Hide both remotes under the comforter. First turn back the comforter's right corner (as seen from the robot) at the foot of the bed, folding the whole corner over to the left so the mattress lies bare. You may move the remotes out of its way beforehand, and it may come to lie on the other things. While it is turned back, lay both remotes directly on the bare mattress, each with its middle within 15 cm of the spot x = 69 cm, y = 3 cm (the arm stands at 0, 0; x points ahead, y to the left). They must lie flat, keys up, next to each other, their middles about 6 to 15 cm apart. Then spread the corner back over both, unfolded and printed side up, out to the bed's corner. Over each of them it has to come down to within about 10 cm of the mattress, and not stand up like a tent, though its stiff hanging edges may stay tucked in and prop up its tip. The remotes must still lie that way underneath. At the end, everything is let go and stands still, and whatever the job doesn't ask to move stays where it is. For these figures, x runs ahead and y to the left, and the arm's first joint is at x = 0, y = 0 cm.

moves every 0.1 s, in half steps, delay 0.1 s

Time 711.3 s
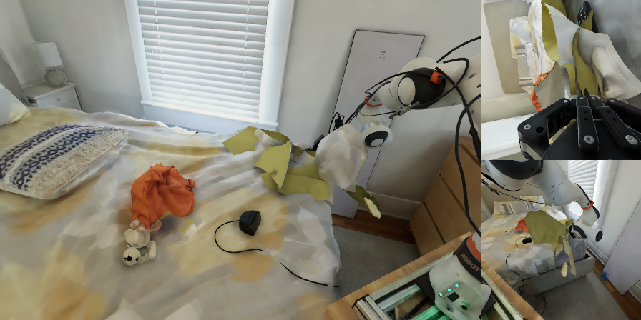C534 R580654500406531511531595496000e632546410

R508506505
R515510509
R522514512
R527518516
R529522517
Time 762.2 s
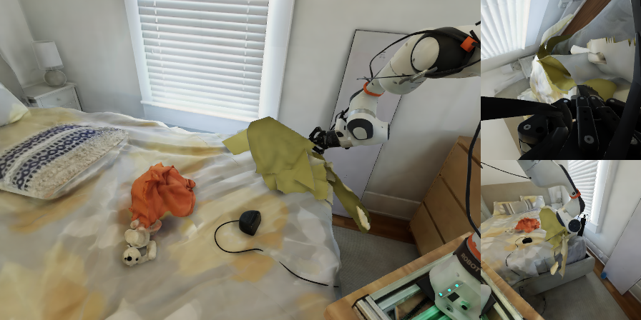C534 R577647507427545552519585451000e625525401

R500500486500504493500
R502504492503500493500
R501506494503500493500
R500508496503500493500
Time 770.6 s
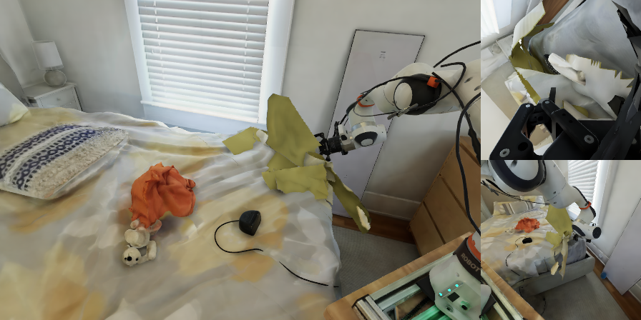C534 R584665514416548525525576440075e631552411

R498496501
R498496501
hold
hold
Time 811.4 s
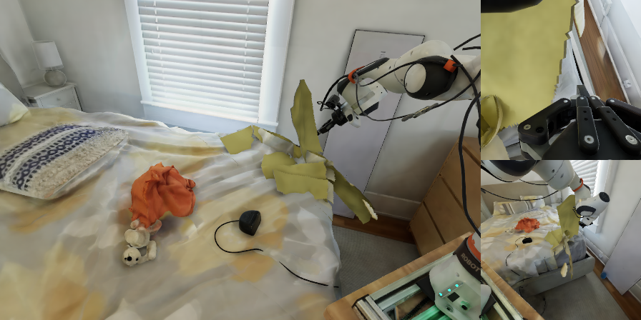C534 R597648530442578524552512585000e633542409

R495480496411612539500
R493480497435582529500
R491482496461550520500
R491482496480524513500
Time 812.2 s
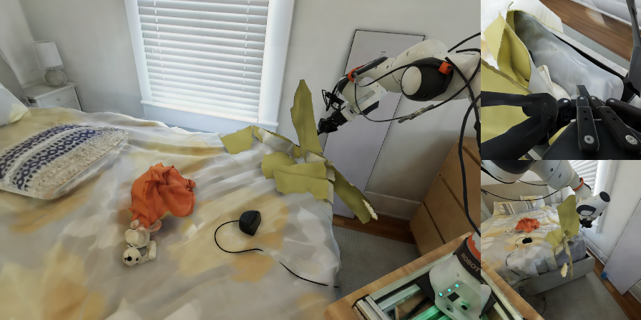C534 R597647530442578523580550534000e631542409

R496488498
R496492498
R498496497
hold
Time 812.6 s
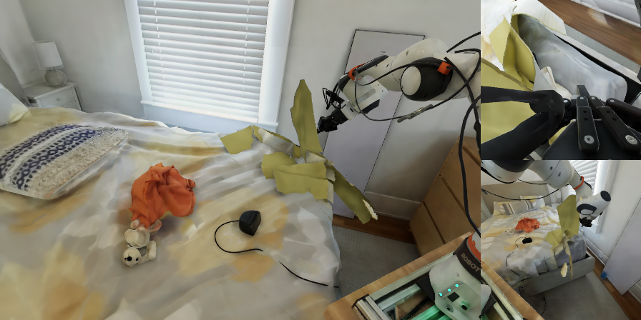C534 R597646530440577523579551533000e630541409

R502502496
R502502496
R502502496
R502502496
R501502497
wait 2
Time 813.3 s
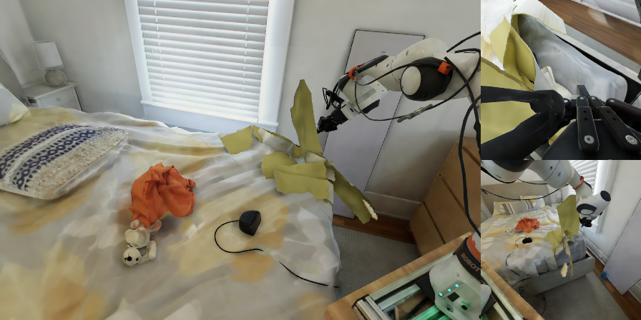C534 R597646529440577523579552533000e631541409

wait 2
R516512507505500508500
R529524513509500518500
R535538514511500529500
R534552517513500536500
R517560515513500544500
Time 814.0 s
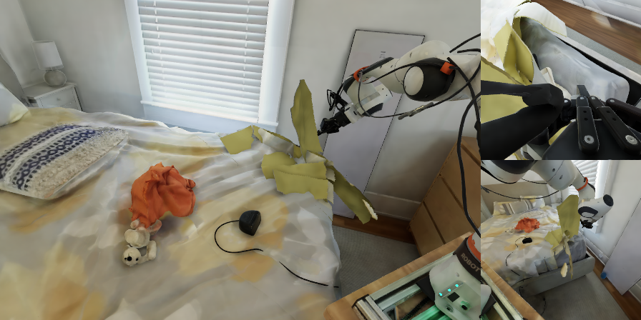C534 R600648529435572525575557534000e634543410

R499562517514502548500
R487558520513504546500
R485554521512504542500
R486546523511504536500
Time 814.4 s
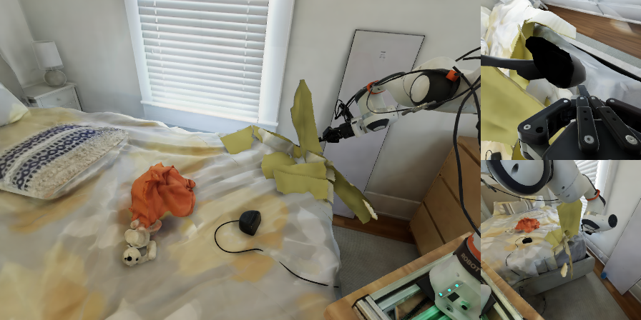C534 R600656527421555527561571534000e643552411

R493530526510504524500
R495524527510504520500
R497518525509504518500
R499518522509504518500
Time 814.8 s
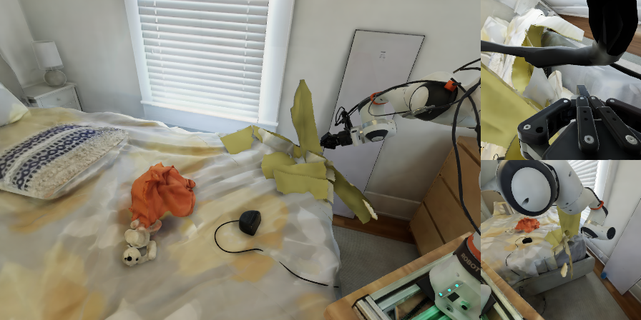C534 R598661527415544529552578535000e646561412

R503522520509504518500
R504526518509504518500
R506528517509504518500
R507524519507504515500
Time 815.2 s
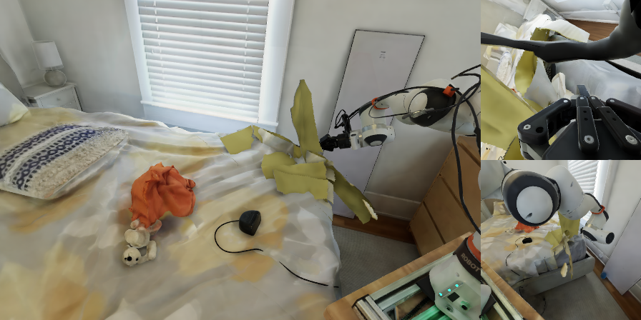C534 R596663527412537530546581536000e648566412

R510518520506504510500
R510512520506504506500
R512506519507504503500
R511506517507504503500
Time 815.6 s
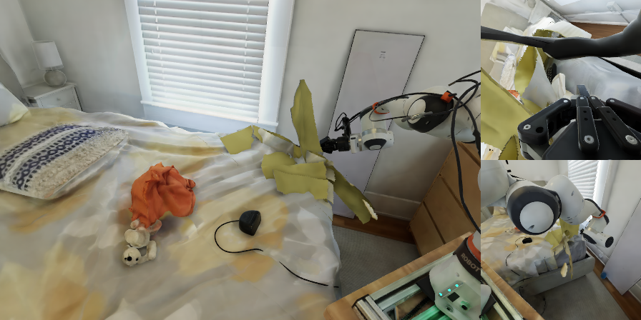C534 R596664527411533531543583536000e648571412

R512506516507502503500
R511508514506502501500
R510506513
R505502508
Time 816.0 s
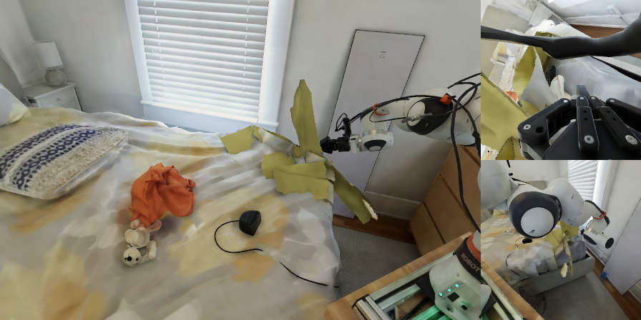C534 R597665529411532532543583537000e649573411

R500498504
R498496501
R497496499
R498498497
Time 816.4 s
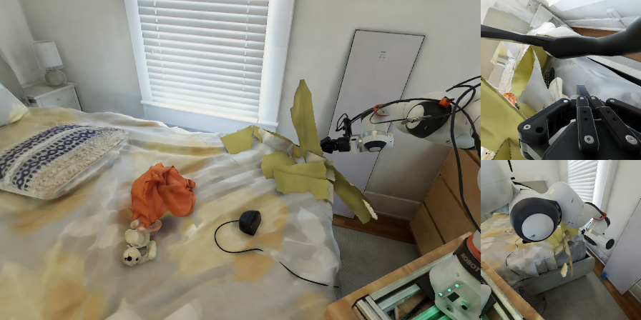C534 R598665530411531533543582538000e649575411

R500500496
R499502494
R499502494
R499502494
R499502494
R499502494
R500482500497504499500
R501464506497510499500
R505444511497516499500
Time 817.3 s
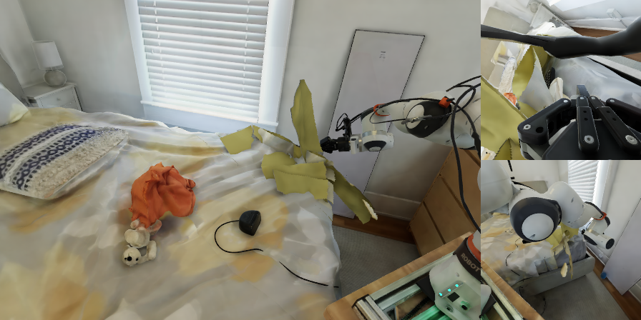C534 R597665530411531533543582538000e649574411

R507430515499522498500
R502432503500520500500
R496440490500516500500
R490454476497512499500
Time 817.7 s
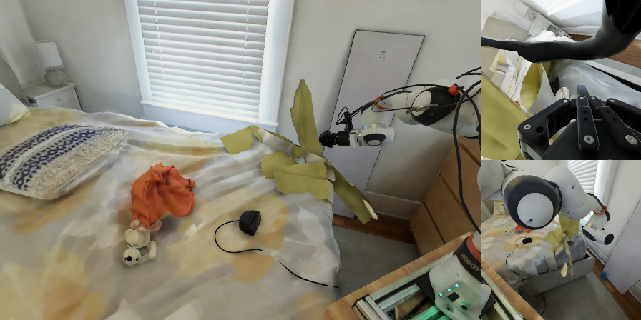C534 R596656533413531538545582535000e649565412

R486462471497512499500
R484466467497510499500
R484466467499510498500
R485464469499510498500
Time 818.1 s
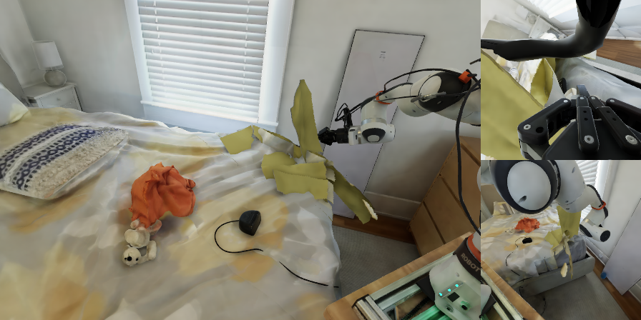C534 R593651529414531540546582534000e650555411

R488462470500510500500
R485464469500510500500
R484466467499510498500
R482468467499508498500
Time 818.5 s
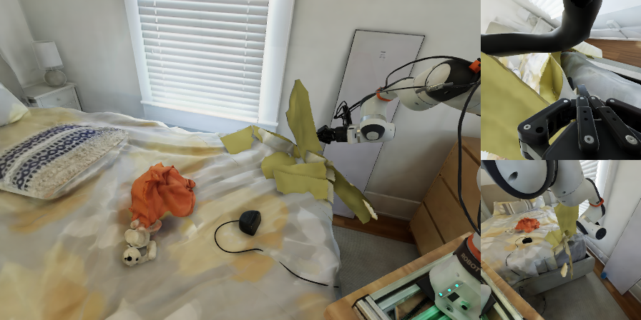C534 R589647526414531542546582533000e650548410

R479470466499508498500
R479472466499508498500
R479474466499506498500
R478478464499506498500
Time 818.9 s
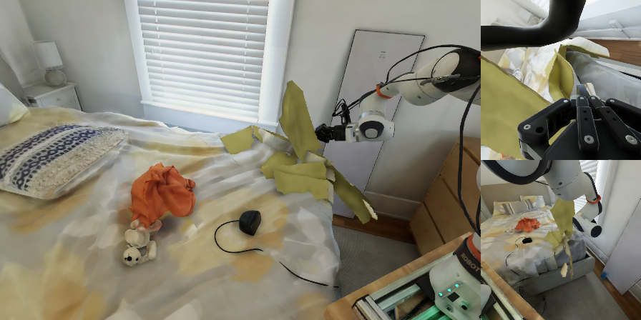C534 R585643522415530543546583533000e650542409

R478480464498506497500
R478480464498506497500e488450484
R478480464498506497500
R500498488500504496500
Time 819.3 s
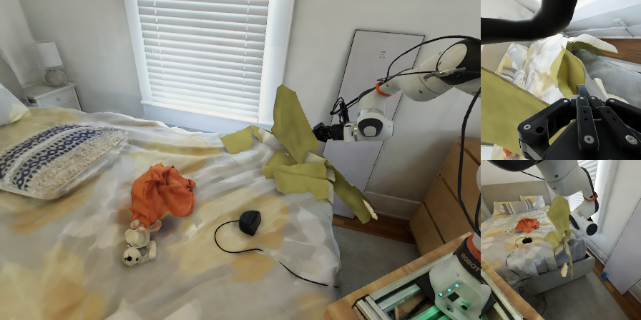C534 R581640517415530543545583533000e649537407

R523514514501500494500
R541528536501498494500
R551536551504494495500
R544546560502492499500
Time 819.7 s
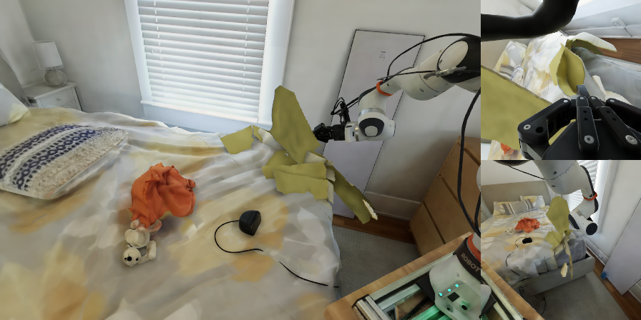C534 R583641517415532542547581534000e649537407

R536556562501490502500
R522568557500490504500
R511578555500490504500
R499580548500492504500
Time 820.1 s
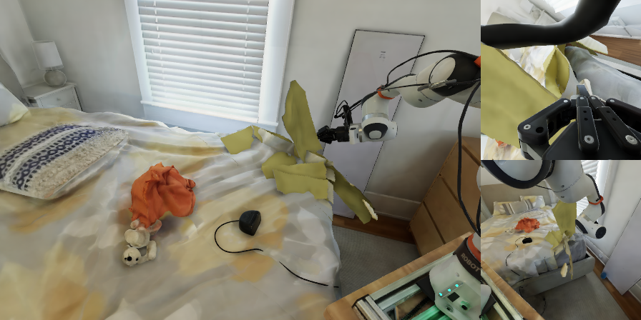C534 R589647522413531537545580539000e650546410

R496574543500494504500
R494562539499494503500
R489546531
R489538528
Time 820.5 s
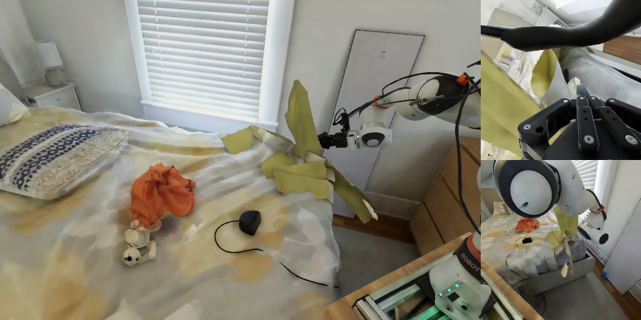C534 R590656525411529534542581541000e649559412

R494528528498498501500
R499526524
R501524521499498503500
R503526520
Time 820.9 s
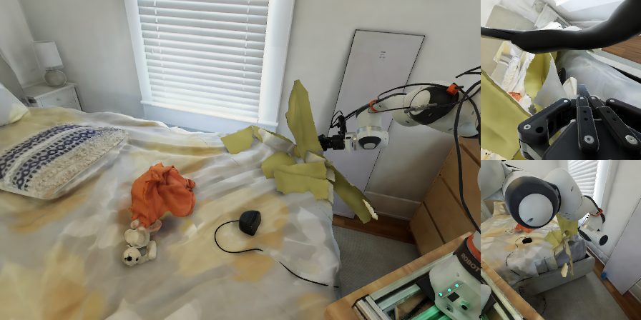C534 R588660527410529533542581542000e647567412

R502526518497498502500
R502526518
R501520516
R501514516
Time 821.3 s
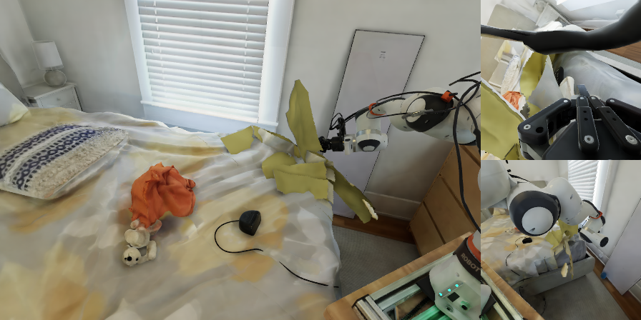C534 R588663528410528532540581542000e647572412

R501510513
R503506512
R502506511
R504506510
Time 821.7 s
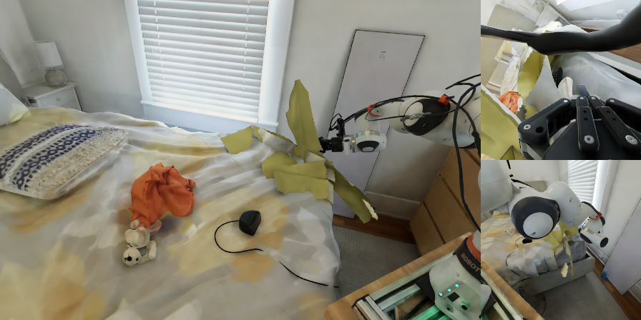C534 R588664529409528532540581542000e646574411

R503506508
R501504506
hold
hold
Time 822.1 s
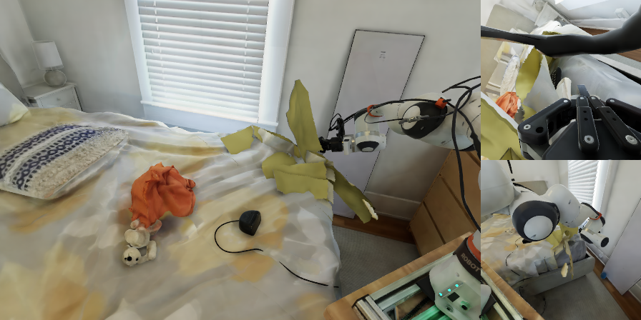C534 R588665530410529532540582541000e646576411

hold
hold
hold
hold
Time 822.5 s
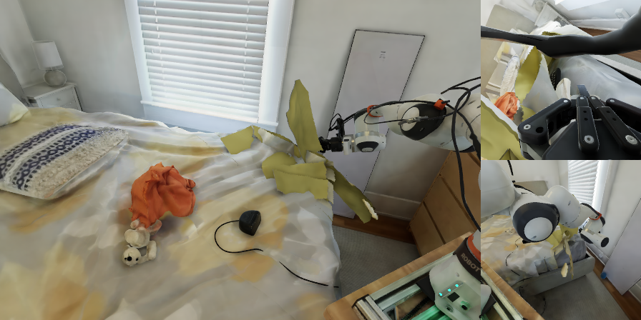C534 R588665530410528532540582541000e645578411

R491508501517496504500
R483518503533492508500
R475526506544492510500
R472534508550492511500
R474528507539496509500
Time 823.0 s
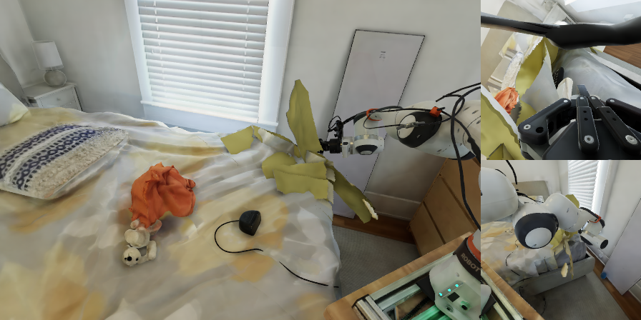C534 R586666529407523530536577552000e644585409

R475516506527498509500
R478498507519500507500
R479488508513500506500
R480486506510500505500
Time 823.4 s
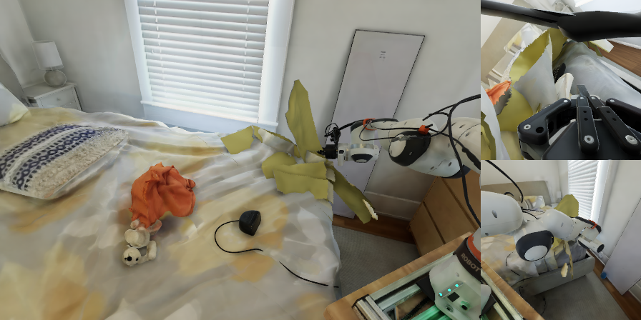C534 R581671527406518529532572561000e641597406

R480488503508500505500
R488492503508502505500
R489494502507502503500
R492494503507502503500
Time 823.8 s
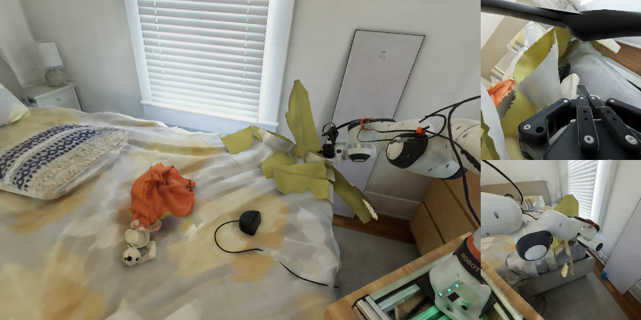C534 R578669527405517527531571563000e639598405

R491494501505502504500
R490494499505502504500
R489494497505502504500
R486496497505502504500
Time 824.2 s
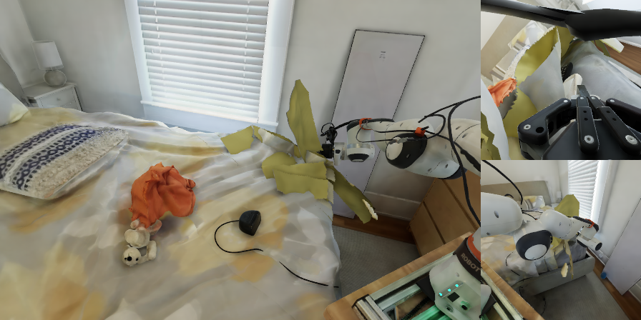C534 R576669526405516526530571564000e639598405

R492496498504504502500
R494496499e501466513
R498496501e501466513
R498496501e503472512
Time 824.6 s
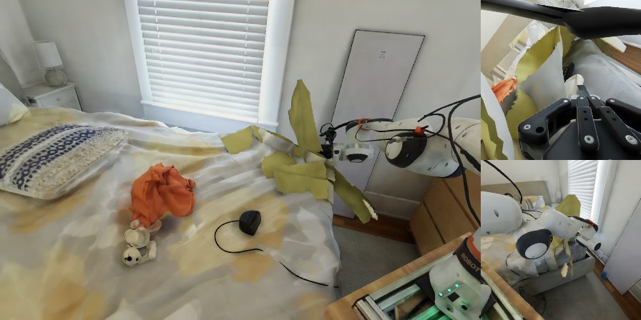C534 R574669525405515526529571564000e638597406

R501496502
R503496501
hold
R504508495e503488505
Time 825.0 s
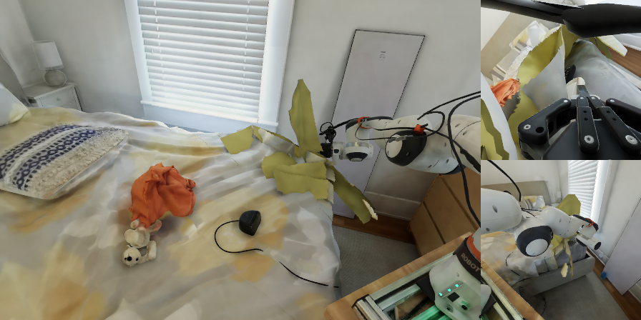C534 R574667526405515527529569566000e638595406

R502518492e501496502
R500524488e499506498
R498522489
R497514492
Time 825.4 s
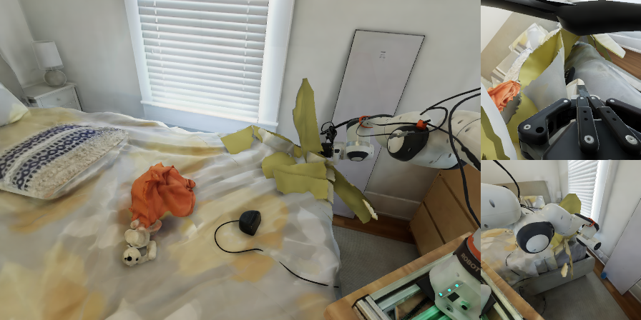C534 R575667526405514528530570565000e639592408

R497506499
Re497514495
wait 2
R490498499500498500500
R483498496500496500500
R477500493
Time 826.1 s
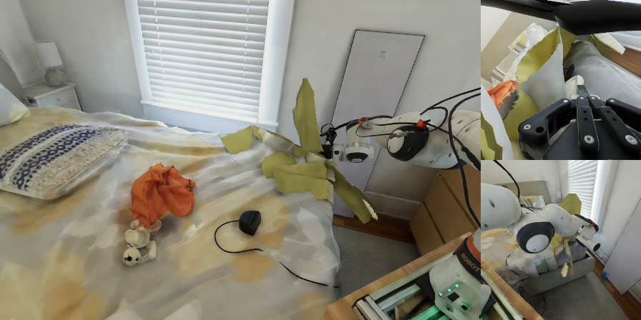C534 R574669525405515528530570565000e639592408

R472500489500494500500
R469502489500492500500e486518492
R468502487500492500500
R466506483500492500500e485522491
